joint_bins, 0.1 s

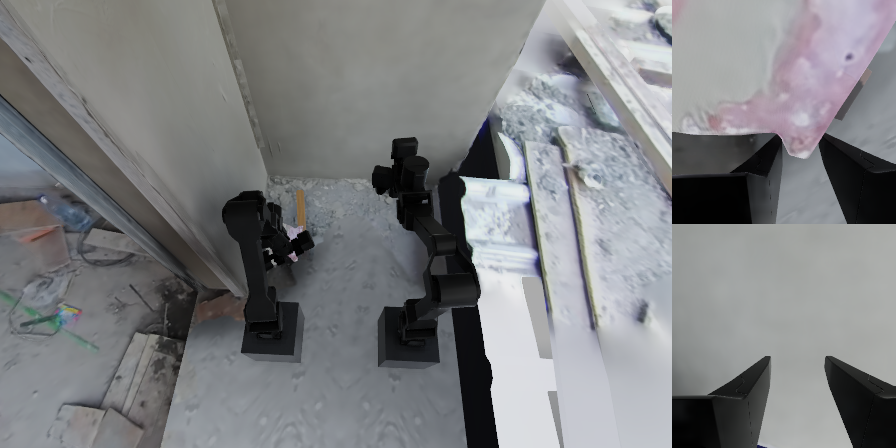R joints 6 87 43 30 0 -92, 455 -141 373, 97 11 -23, 23 6 97, 38. L joints 6 122 42 -12 17 -17, 252 165 48, -1 -30 -95, 41 -87 27, 22. Camera -175 0 1121, 47 3 -88, 5 -100 -1

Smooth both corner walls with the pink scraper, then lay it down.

128 128 128 128 128 128 114 128 120 128 120 128 128 0
